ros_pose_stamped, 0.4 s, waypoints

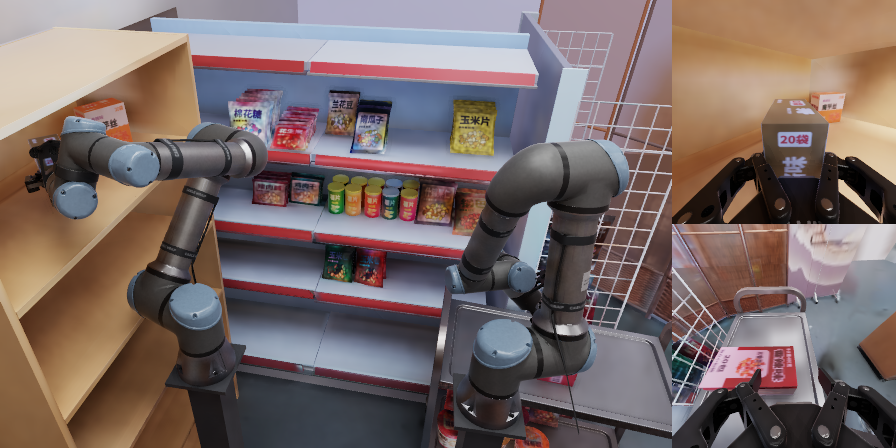R 320 -578 228, -7 -71 -70, -100 10 1, 87. L 111 720 726, 69 69 -19, 71 -71 0, 67. Camera -843 -132 1272, 83 14 -54, 17 -99 0
right_pose: {position: {x: 0.3195, y: -0.5780, z: 0.2278}, orientation: {x: 0.620, y: -0.683, z: 0.257, w: 0.288}}
right_gripper: {position: 0.0870}
left_pose: {position: {x: 0.1108, y: 0.7200, z: 0.7263}, orientation: {x: -0.714, y: -0.294, z: -0.587, w: 0.245}}
left_gripper: {position: 0.0667}

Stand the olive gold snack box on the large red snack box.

right_pose: {position: {x: 0.3194, y: -0.5780, z: 0.2275}, orientation: {x: 0.620, y: -0.683, z: 0.257, w: 0.287}}
right_gripper: {position: 0.0876}
left_pose: {position: {x: 0.2462, y: 0.6381, z: 0.7438}, orientation: {x: -0.759, y: -0.139, z: -0.625, w: 0.115}}
left_gripper: {position: 0.0260}
